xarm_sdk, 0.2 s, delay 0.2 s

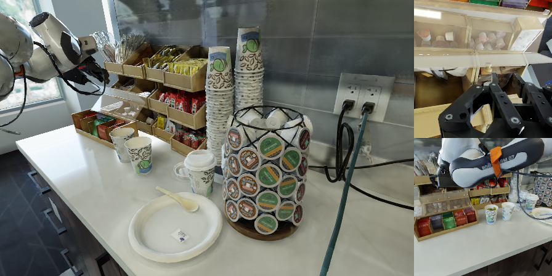R 912 280 255, 72 6 -69, 11 97 20, 31. Camera 38 -473 453, 86 29 -42, 30 -95 -4
arm.set_servo_cartesian([912.0, 279.8, 255.1, 163.7, 44.0, 162.3])
arm.set_gripper_position(294)

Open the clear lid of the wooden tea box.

arm.set_servo_cartesian([859.2, 272.4, 237.2, 182.1, 42.0, 184.2])
arm.set_gripper_position(290)
